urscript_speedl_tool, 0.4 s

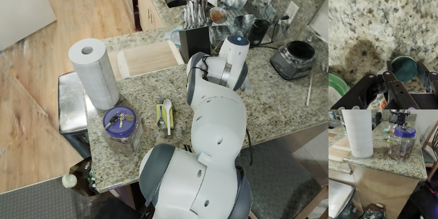R 225 783 532, -2 100 -2, 1 -2 -100, 40. Camera 804, 0 84 54, 100 0 0

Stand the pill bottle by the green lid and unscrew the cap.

speedl(in_tool([0.000, 0.002, 0.000, 0.00, 0.00, 0.00]), a=5)
rq_move(255)
